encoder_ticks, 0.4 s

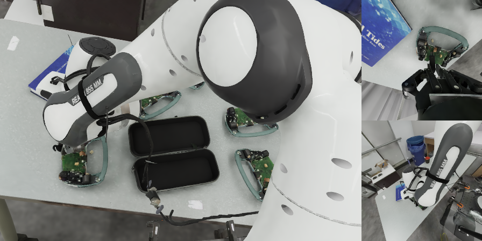R joints -11 37 36 -130 -13 161 -77, 454 290 79, -9 25 -97, -94 -33 0, 18. Camera 10 199 888, 52 -23 -82, -13 -97 18
1921,2467,2456,571,1896,3883,1167,18

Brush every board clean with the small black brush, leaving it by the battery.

1883,2471,2457,565,1891,3881,1134,0
